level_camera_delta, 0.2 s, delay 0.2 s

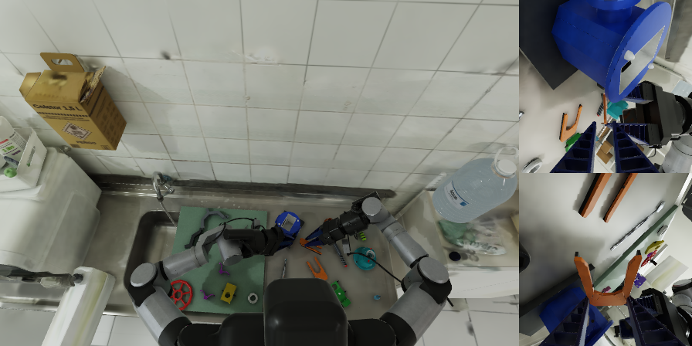R 172 1097 295, -77 57 -28, -22 -65 -73, 43. L 106 1073 293, 78 59 23, 40 -74 54, 20. Camera 1170, -1 88 48, 100 1 0

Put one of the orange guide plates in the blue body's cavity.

R500500500500500500457 L506503500499499498499
